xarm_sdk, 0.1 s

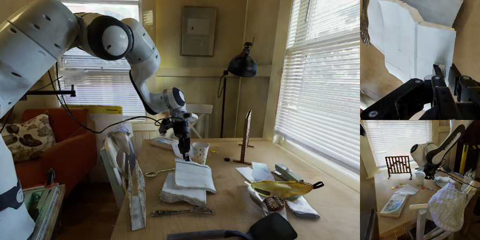R 593 158 80, -5 -56 -83, 11 82 -56, 13. Camera 263 -510 438, 39 89 -23, 92 -40 2
arm.set_servo_cartesian([593.1, 158.0, 79.6, -145.8, 1.5, 173.1])
arm.set_gripper_position(130)

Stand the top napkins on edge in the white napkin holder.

arm.set_servo_cartesian([557.4, 130.1, 149.9, -156.9, 4.6, 180.5])
arm.set_gripper_position(3)
